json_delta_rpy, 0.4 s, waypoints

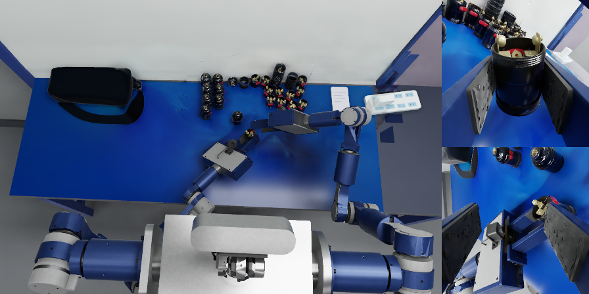R 437 -81 169, 12 74 -67, 12 -68 -73, 53. L 432 -62 74, 74 -65 -19, -48 -71 51, 35. Camera 1 37 1297, 30 0 -95, 5 -100 1

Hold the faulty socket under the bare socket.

{"right": {"position": {"x": 0.0, "y": 0.1, "z": 0.1}}, "left": {"position": {"x": 3.9, "y": 15.6, "z": 4.5}, "rotation": {"roll": -7.4, "pitch": 6.6, "yaw": 1.9}, "grip": 0.00}}
